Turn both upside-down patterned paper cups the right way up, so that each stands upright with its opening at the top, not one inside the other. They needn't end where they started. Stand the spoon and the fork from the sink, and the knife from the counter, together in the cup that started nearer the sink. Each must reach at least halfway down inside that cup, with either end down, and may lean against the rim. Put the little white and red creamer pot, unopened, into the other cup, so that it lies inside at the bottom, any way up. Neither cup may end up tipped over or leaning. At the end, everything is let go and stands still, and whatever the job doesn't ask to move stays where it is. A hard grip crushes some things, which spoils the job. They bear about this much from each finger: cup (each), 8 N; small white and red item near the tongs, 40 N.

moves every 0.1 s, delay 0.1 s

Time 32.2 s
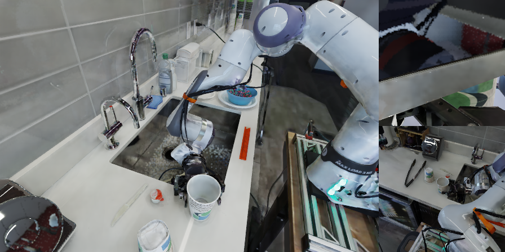C538 R514620311511482402599500511089e564528397

hold
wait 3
R499497511
R498494522
R496489536e516498517
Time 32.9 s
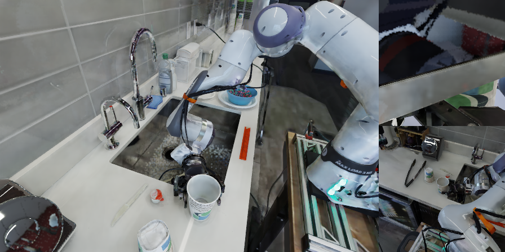C538 R514621312511483402599499511089e565528399

R495484546e520497521
R495479549
R490462541501497495500
R486446529504494490500
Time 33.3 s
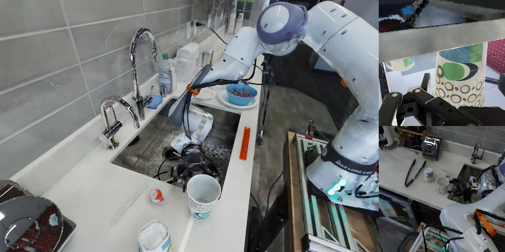C538 R513618324510484402599499510089e569527403

R478432514509490485500e505449483
R471424503512487482500e500442473
R479442498512488475500
R490464498511491469500
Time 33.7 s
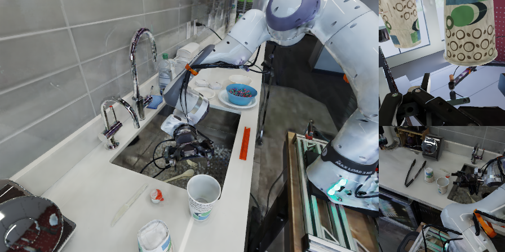C538 R505601330514488402597482516089e572519402

R498484498511493453500
R501493499510495439500
R501495500511496429500
R499493500511496425500
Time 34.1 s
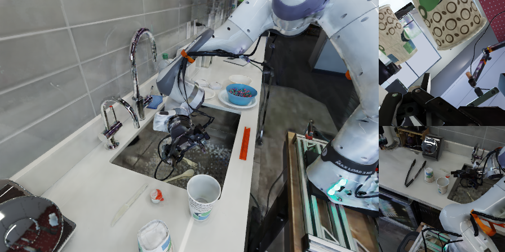C538 R504597329519494402575437519089e570512396

R497491500512495424500
R496488501513495423500
R495487501514494423500
R495487501514494423500
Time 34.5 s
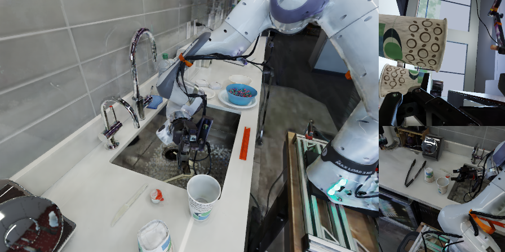C538 R505598329518492402506401509089e567511393

R494487500514494423500
R494487500514495422500
R494488500513496428500
R494488500511496434500
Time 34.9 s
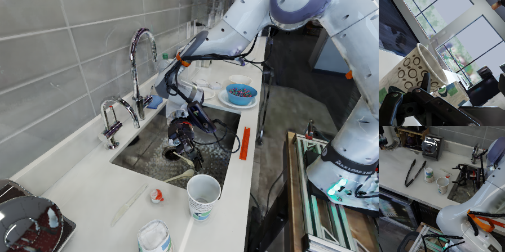C538 R505598329519493402433426493089e565509388

R488488490510500453483
R482489479509503469483
R476490467509506481486
R473492459511507485500
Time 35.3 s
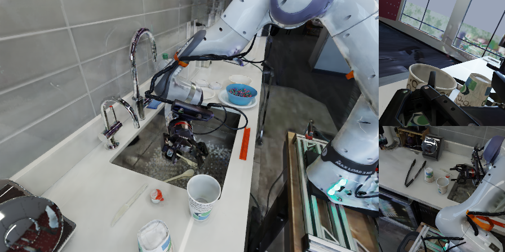C538 R503597326517494402407466486074e563508384

R472492455512508487500
R479491464510507491500
R480492465511507491500
R479494464511508491500
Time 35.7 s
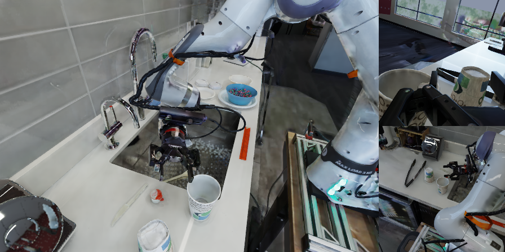C538 R496598314513503401403479486072e562503376

R477496462512508490500
R481495466510507491500
R485497469509506492500
R487498473507506493500
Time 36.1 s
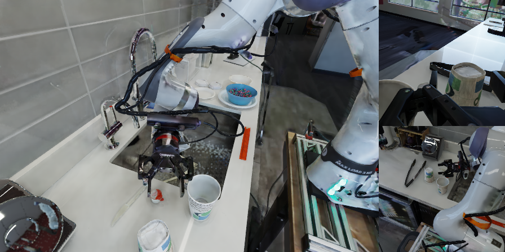C538 R490599304510513401401489489072e562500370

R489499477506506494500
R490498480505505495500
R492497483504505496500
R492495485504504496500
